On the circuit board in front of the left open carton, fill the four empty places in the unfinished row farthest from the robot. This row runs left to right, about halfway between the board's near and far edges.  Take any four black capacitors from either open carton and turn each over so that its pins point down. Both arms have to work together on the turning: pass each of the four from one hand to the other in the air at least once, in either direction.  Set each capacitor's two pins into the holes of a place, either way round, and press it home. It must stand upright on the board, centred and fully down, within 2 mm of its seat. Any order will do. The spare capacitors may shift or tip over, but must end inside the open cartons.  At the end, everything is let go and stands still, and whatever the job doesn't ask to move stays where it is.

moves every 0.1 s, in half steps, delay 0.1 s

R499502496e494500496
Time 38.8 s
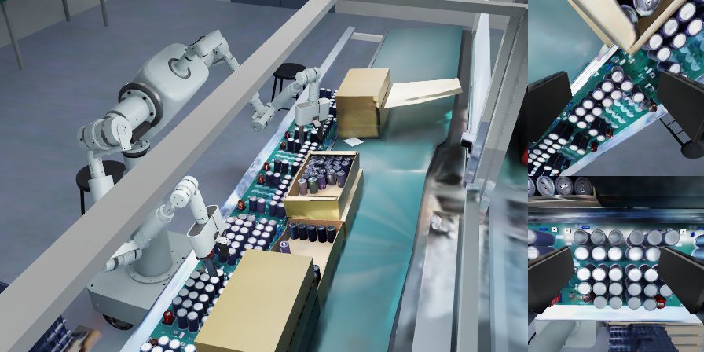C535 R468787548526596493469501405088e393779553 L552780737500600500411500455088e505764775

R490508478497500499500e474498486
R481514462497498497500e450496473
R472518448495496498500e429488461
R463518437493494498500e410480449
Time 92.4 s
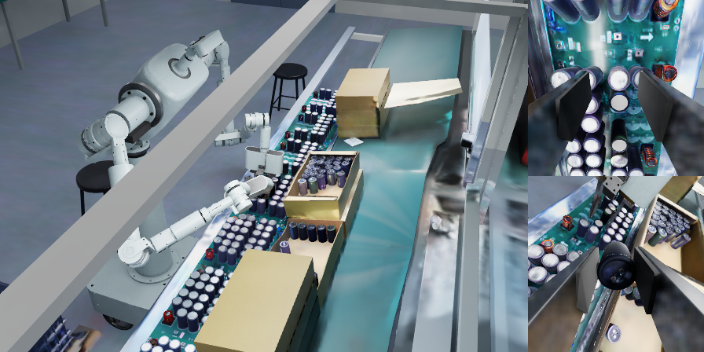C535 R499772629527560575587452508034e411752522 L500806674496599486406500533047e471781746

R490492508502496495490e492506501
hold
hold
hold
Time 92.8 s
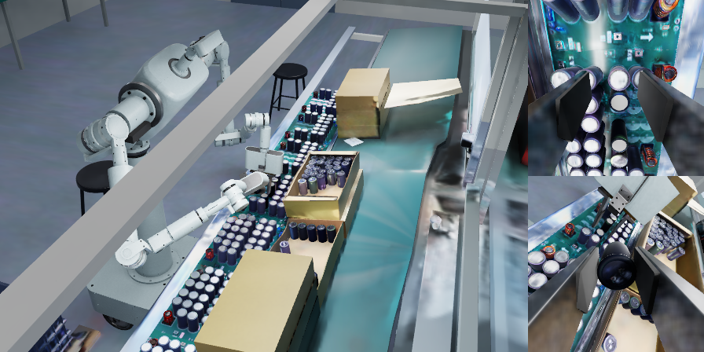C535 R496770632526558577585448510034e409753522 L500806674496599486406500533047e471781746

hold
L499488485493500505500e498500494
L497458450473500514500e498496482
L500416413450500522500e495492468
L505380399437500526500e491488456
L511358405436498522500e492486452
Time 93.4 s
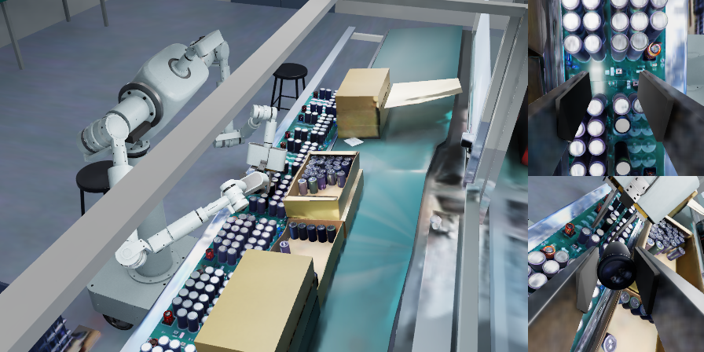C535 R496770632526558577585448510034e409753522 L499794661483591461406497534047e469780742

L514366430444496515500e492486458
L510412461463498509500e493492475
L504466486487500505500e497496491
L502494499
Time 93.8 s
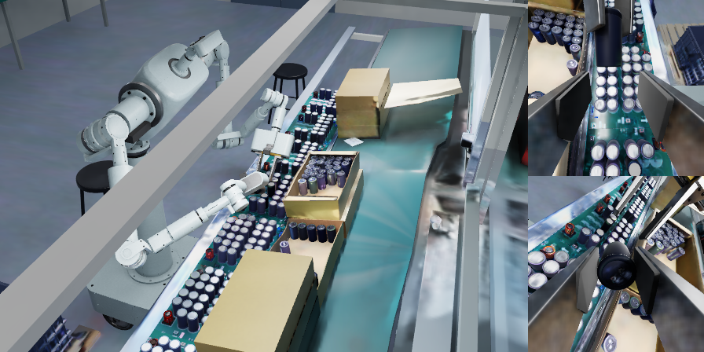C535 R496770632526558577585448510034e409753522 L501771648475570433406499534047e468778735

hold
hold
hold
R501500504513500495490 L499502496489498504500
R501500508526500491490 L497504491477498508500
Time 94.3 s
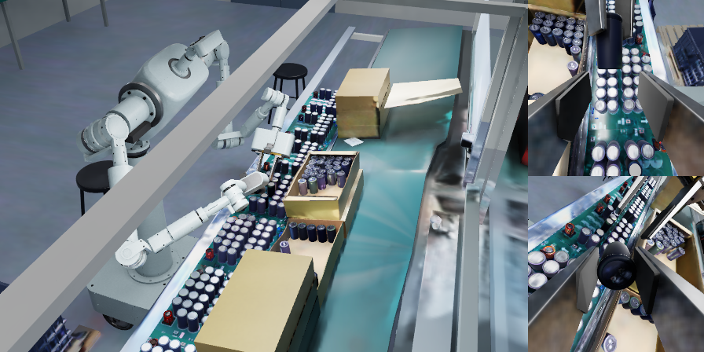C535 R496769632527556579584447509034e407754523 L501770647475568431406500534047e468778736

R496506508531500491490 L493508492476500510500e486524562
R497506510533500491490 L495508493476500510500e497524575
R499506509535500490490 L497514497478500510500
R499506509535500490490 L495510493476500510500
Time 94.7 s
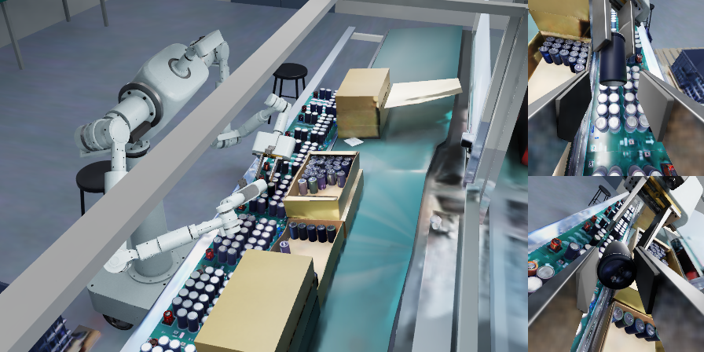C535 R496769633530533589579439496034e396763528 L501770645471552420406500534047e464782746

R500504513535500490490 L495508491474500511500e482514557
R500504513535500490490 L494510489474500509500e489514567
R500502511529500492490 L494514496481500507500
R501502508523500494490 L496510495486500507500
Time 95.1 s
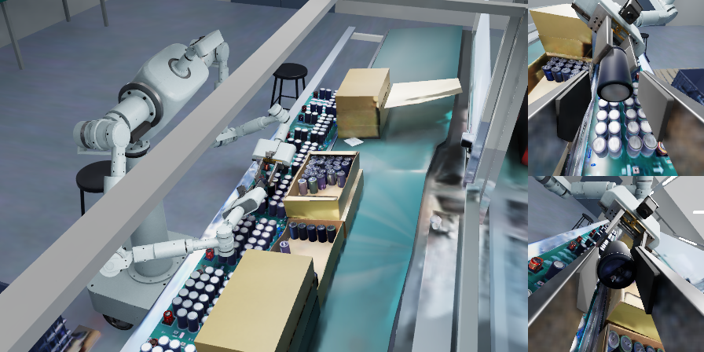C535 R496770636532507595574435480034e387772539 L500772642468533411406501534047e459785755

R501502504511500496490 L499504496491500505477e499502522
L500502500499500503477e509502520
L499504503502500499490
L500500500500500500490
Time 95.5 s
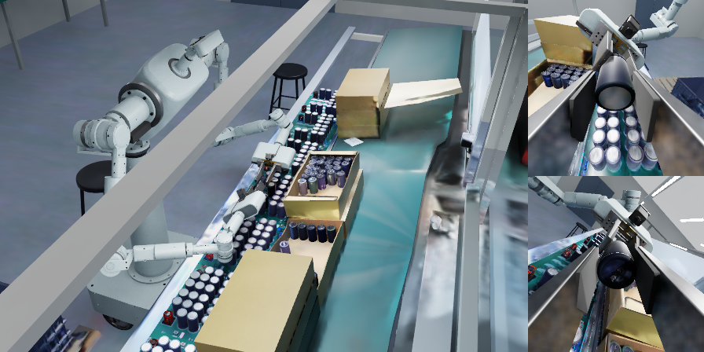C535 R497771636532499595572436475034e386776545 L499772641467527409406500534035e457786758

L498500501500500500490
R500500500500500500520
R500500500500500500520
R497500492496500501508 L505500507504500499490e522498526
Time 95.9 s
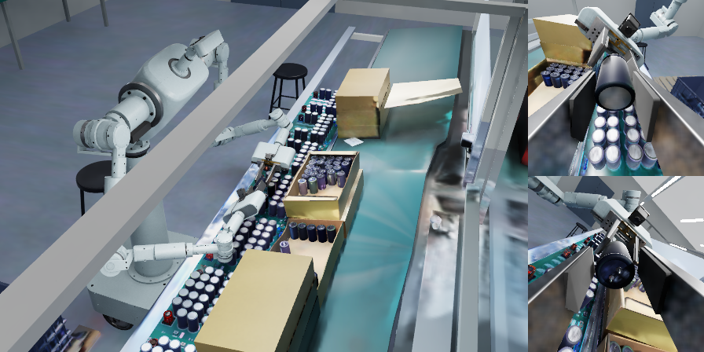C535 R497770636532499595572436475049e386775544 L499772642467527410406500534035e458786758

R493498486492500503500 L505498515506500498490e531498534
R492496484485500505500 L505498521515500495490
R493496481477500508500 L507494519523500492490
R495496485483500506500 L506492513516500492490
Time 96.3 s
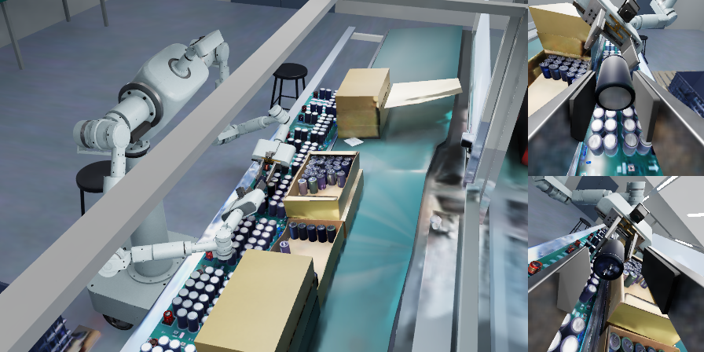C535 R496769633532507594574436480053e386772539 L500772645468536412406498534035e463785762

R495494487477500508500 L506488513522500490490
R495490485466500512500 L508486516531500487490
R494486483463500511500 L509480514533500484490
R496486482465500510500 L507482514533500486490
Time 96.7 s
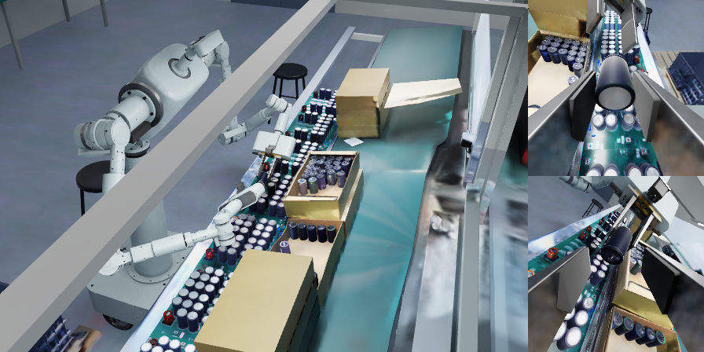C535 R495767630531529591579440492053e392763527 L501771649471555422406498534035e475781759

R494486483463498511500 L507480514533502486490
R496484482463500511500 L509480514535502486490
R499484484465500510500 L508480512533500484490
R499484485465498510500 L508480510533500484490
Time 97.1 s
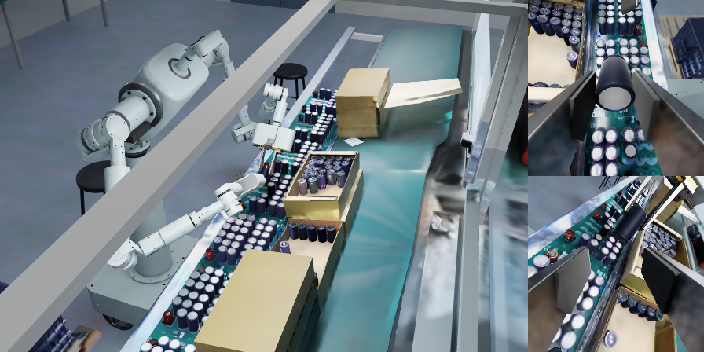C535 R493765626527556579585448508053e404750518 L502768653477577441406498534035e491773751

R501490491480500505500e547460490 L504488505518502492490
R504492501e512482492 L503492497e501494485
Le491504493
hold
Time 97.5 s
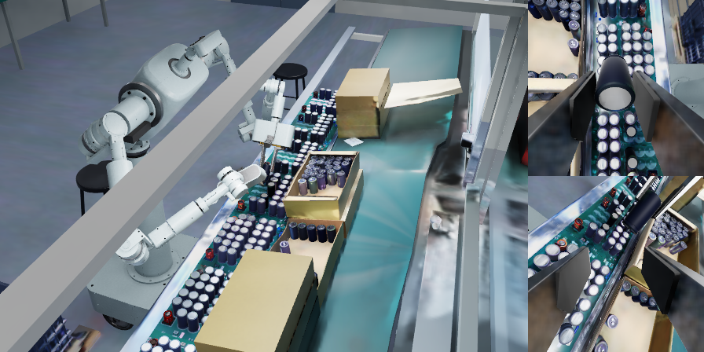C535 R493763626524565572587452514053e413744516 L504765654482585450406500534035e498766745

hold
hold
L498526513509500497490e497502503
L499588553537500491490e496506512
L501644601564500484490e495510521
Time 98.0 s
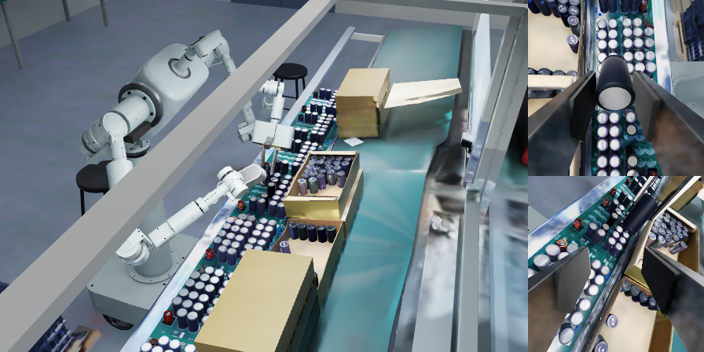C535 R493763626524565572587452514053e413744516 L504770657484588456406499534035e498767745

L504658640578500475490e493514528
L506634657581502470490e491514529
L506592638567504473490e491512524
L504548585540502482490e495508517
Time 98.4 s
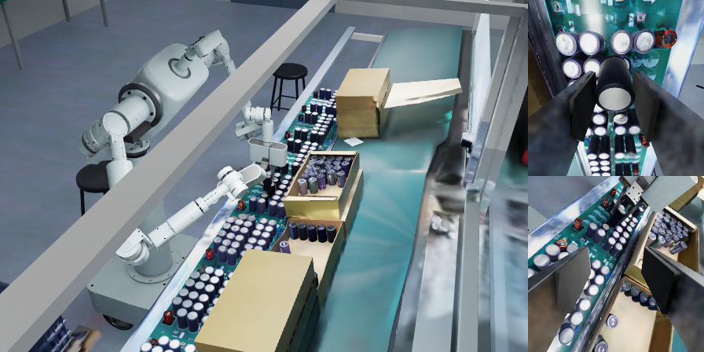C535 R493763626524565572587452514053e413744516 L505800686502599511406498533034e496769750

L500516532514500493490e498504505
L499502504
hold
hold
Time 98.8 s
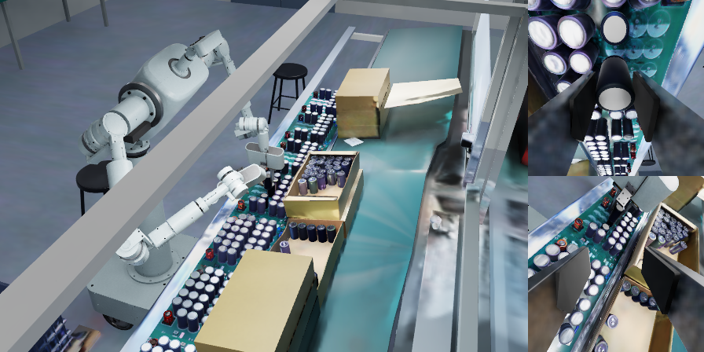C535 R493763626524565572587452514053e413744516 L506804694508597523406500533034e495771752

hold
L499518498e485510499
L499558496500498500490e450532503
L494584500503498501490e424544507
L491570505e436534505
L493530505e472514504
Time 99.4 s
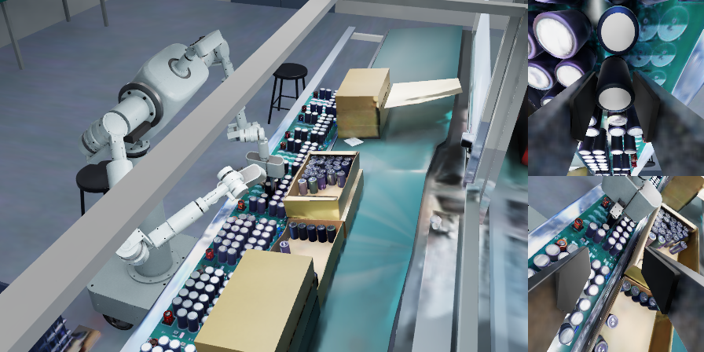C535 R493763626524565572587452514053e413744516 L506817694508597524405500533034e486776753

L496506501
hold
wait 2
L499504498
L501506496
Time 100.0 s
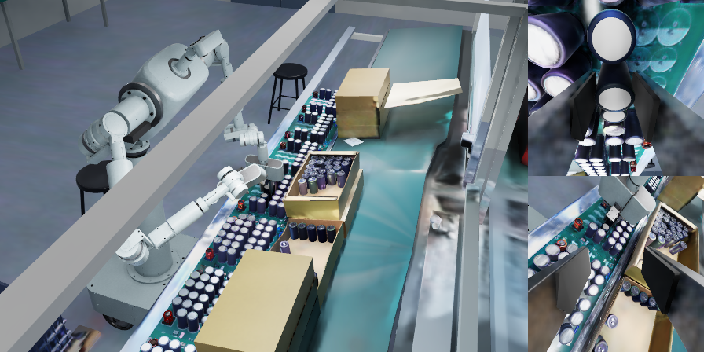C535 R493763626524565572587452514053e413744516 L505819694507597524405499533035e483778753

L501506497
L500506500e471510489
L500508500e464514487
L497512499
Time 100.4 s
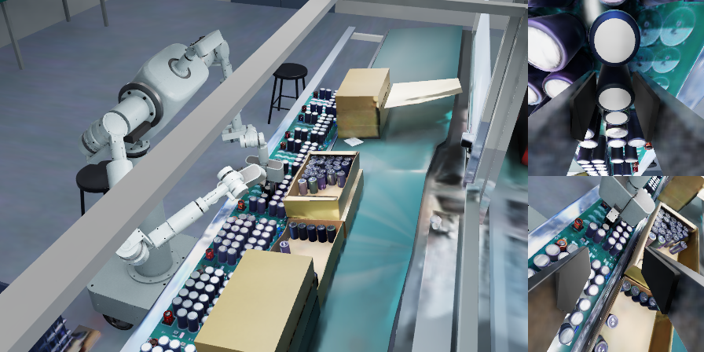C535 R493763626524565572587452514053e413744516 L505820694508597524406499533034e480779752

L499510498
L500510500
L500508500e478506493
L500506500e475508490
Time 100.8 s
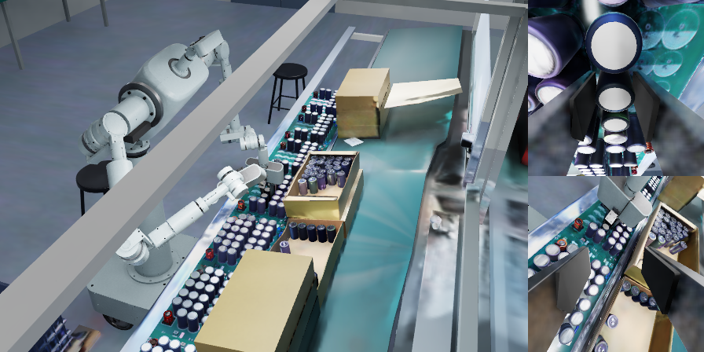C535 R493763626524565572587452514053e413744516 L505822694507597524406499533034e478780752

L498502501502498499514
L500500500502500499507
hold
hold
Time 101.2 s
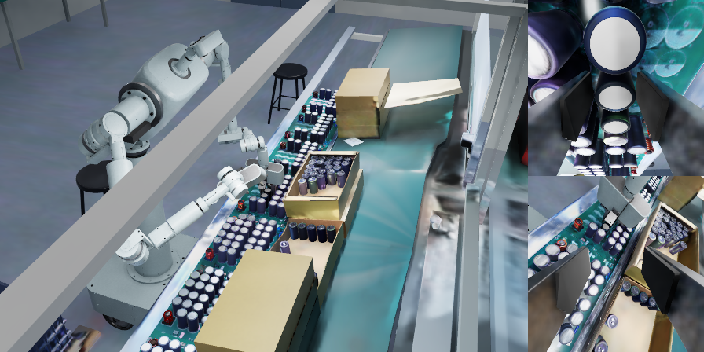C535 R493763626524565572587452514053e413744516 L505823694508596525405499532042e475781751

hold
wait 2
L500490500
L500480500
L500476500
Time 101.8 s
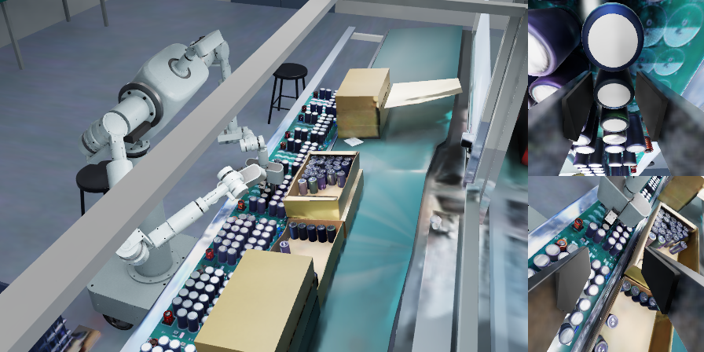C535 R493763626524565572587452514053e413744516 L505822695507596526405499532041e475781751

L500476500
L499476498e490500484
L499474496e490500482
L497476492
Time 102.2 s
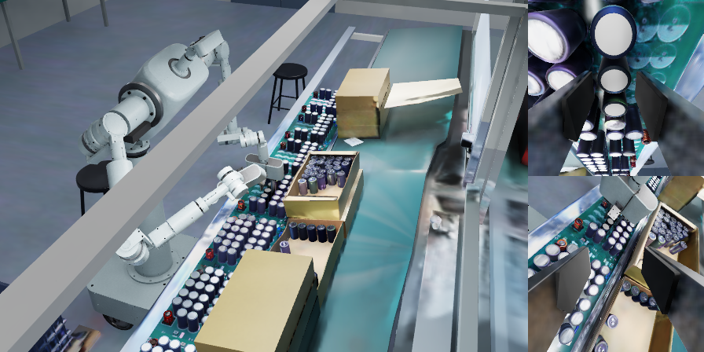C535 R493763626524565572587452514053e413744516 L505816694508596526405499532041e475780748

L499478490
L498478488500500500506
L499478485500500500506
L498480482
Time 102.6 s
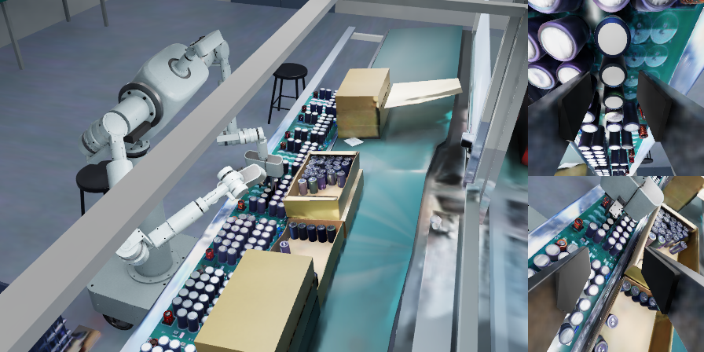C535 R493763626524565572587452514053e413744516 L504812693507596526405499532046e475779744

L497482480
L499490490
hold
hold
